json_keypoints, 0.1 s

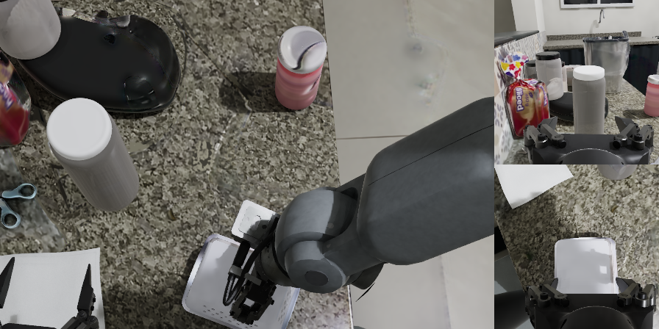R 295 -10 60, 5 26 -97, 91 -40 -6, 89. L 295 217 210, 95 -14 -28, -14 -99 -1, 89. Camera 113 -1 1072, 32 -2 -95, -5 -100 0
{"right": {"points": [289.6, -40.3, 176.0, 245.1, 12.4, 63.6, 345.0, -31.7, 56.6]}, "left": {"points": [180.4, 233.5, 243.3, 286.7, 163.1, 209.4, 302.4, 271.4, 210.3]}}

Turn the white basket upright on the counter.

{"right": {"points": [286.3, -38.3, 176.1, 241.3, 14.6, 64.0, 341.2, -29.1, 56.6]}}
